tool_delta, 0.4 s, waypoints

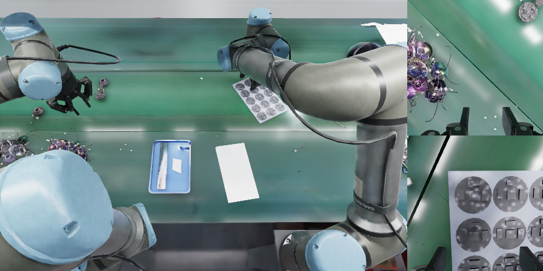R 201 852 686, 5 99 -9, 46 -10 -88, 80. L -391 682 443, 0 100 0, 70 0 72, 38. Camera 872, 1 89 45, 100 -1 0

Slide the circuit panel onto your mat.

R500500505500500500499 L500500500500500500501
